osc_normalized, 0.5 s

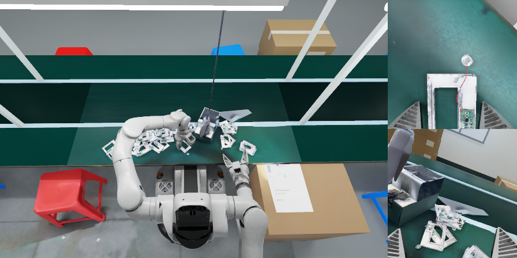R 367 -260 180, 93 0 -36, 13 -93 34, 119. L 507 48 14, 0 0 -100, -68 73 0, 76. Camera -162 14 1359, 51 -3 -86, -2 -100 2

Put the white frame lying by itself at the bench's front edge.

[0.000, 0.000, 0.000, 0.000, 0.000, 0.000, -0.99, -0.004, 0.011, 0.018, -0.001, 0.003, 0.004, -0.07]
